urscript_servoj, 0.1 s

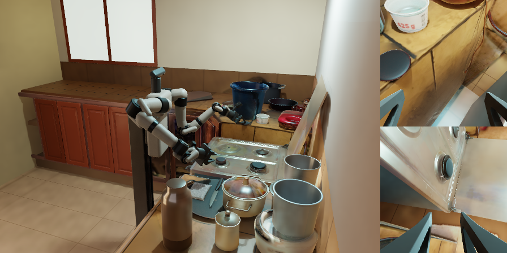R joints -12 105 -27 -111 -20 -44 16, 453 -313 150, 60 69 -42, 40 20 90, 32. L joints 5 3 25 -136 17 71 19, 540 394 125, 74 45 -50, 51 -86 -1, 89. Torso joints 710. Base. Camera 657 -1641 807, -23 91 -34, 97 24 0
servoj([-0.2124, 1.8376, -0.4779, -1.9414, -0.3453, -0.7627, 0.2714]) # right
rq_move(165) # right
servoj([0.0871, 0.0596, 0.4395, -2.3686, 0.2955, 1.2326, 0.3254]) # left
rq_move(3) # left
set_torso([0.710])
set_base([0.000, 0.000, 0.0000])

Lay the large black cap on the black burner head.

rq_move(164) # right
servoj([0.0461, 0.0019, 0.4844, -2.3164, 0.2130, 1.2155, 0.3254]) # left
rq_move(1) # left
set_base([0.000, 0.000, -0.0001])
